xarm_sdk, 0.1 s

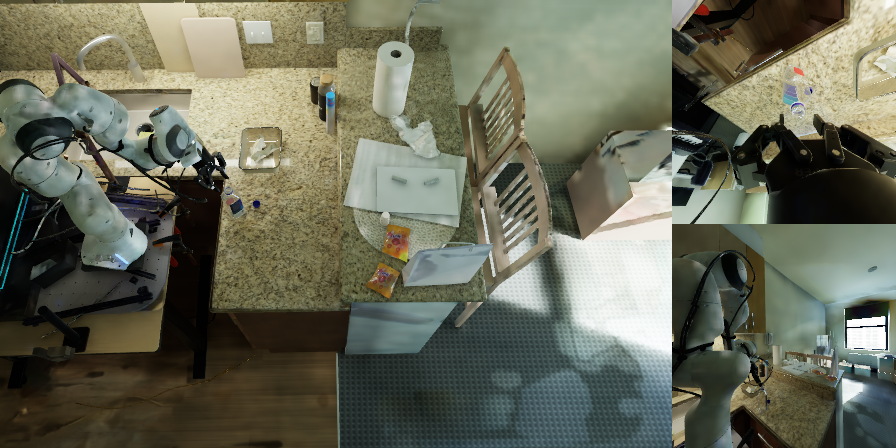R 338 184 205, 37 -22 -90, 49 87 -1, 57. Camera 691 -721 1641, 3 45 -89, 100 -5 1
arm.set_servo_cartesian([337.9, 184.1, 205.2, -179.1, 25.5, 151.3])
arm.set_gripper_position(544)

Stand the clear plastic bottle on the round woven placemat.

arm.set_servo_cartesian([347.1, 183.7, 185.8, -180.0, 24.8, 151.3])
arm.set_gripper_position(543)
